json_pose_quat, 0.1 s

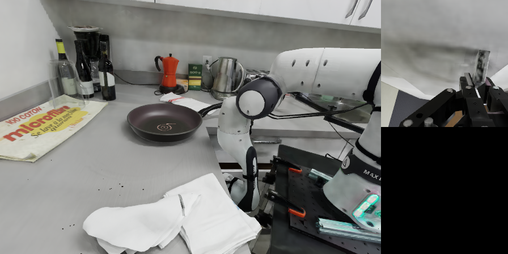R 241 -292 151, -34 -94 -9, 7 -12 99, 13. Camera 281 536 805, 35 -82 -45, -90 -43 9
{"arm": {"position": [0.241, -0.292, 0.151], "rotation": [0.657, 0.733, -0.088, -0.154], "gripper": 0.013}}

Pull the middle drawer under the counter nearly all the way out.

{"arm": {"position": [0.236, -0.284, 0.151], "rotation": [0.652, 0.736, -0.096, -0.155], "gripper": 0.000}}
